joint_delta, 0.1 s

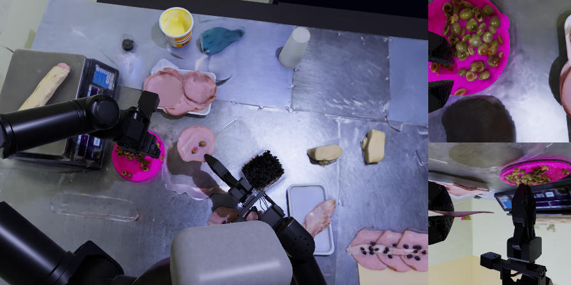R joints 17 -22 24 -122 79 -21 4, 356 69 108, 61 79 -1, 0 0 100, 4. L joints 48 129 30 -113 158 40 43, 354 259 51, 0 0 -100, -14 -99 0, 20. Camera 154 20 991, 28 4 -96, 14 -99 0

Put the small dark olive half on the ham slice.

R500500500500500500500496 L521506503505488487491501
